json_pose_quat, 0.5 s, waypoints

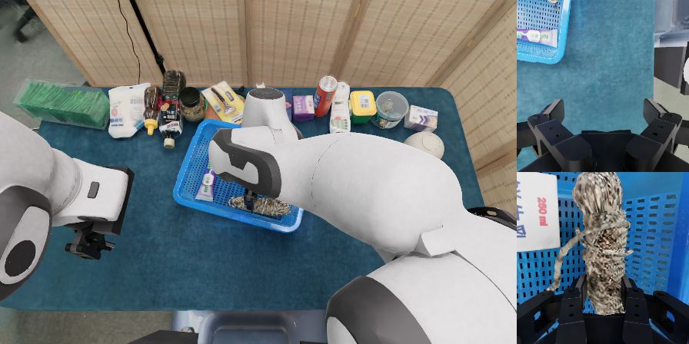R 460 15 64, -41 7 -91, -90 14 41, 34. L 329 250 314, 0 1 -100, -100 0 0, 85. Camera 231 -21 843, 37 3 -93, 7 -100 0
{"right": {"position": [0.460, 0.015, 0.064], "rotation": [0.135, 0.633, -0.744, -0.164], "gripper": 0.034}, "left": {"position": [0.329, 0.250, 0.314], "rotation": [0.001, -0.708, 0.707, 0.002], "gripper": 0.085}}

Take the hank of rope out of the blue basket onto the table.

{"right": {"position": [0.458, 0.010, 0.166], "rotation": [0.133, 0.636, -0.743, -0.160], "gripper": 0.000}}
